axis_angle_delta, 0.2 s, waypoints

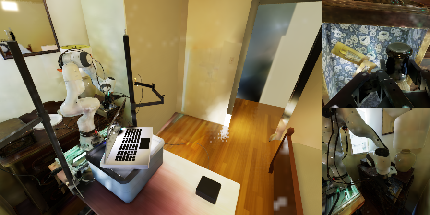R 271 -384 93, 30 14 -94, -13 99 11, 35. Camera -1014 479 856, 49 -73 -47, -83 -55 0

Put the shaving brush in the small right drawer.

position: 0.0 -0.8 -2.9; rotation: -0.57 0.82 -0.02 2.4; gripper: 0.0
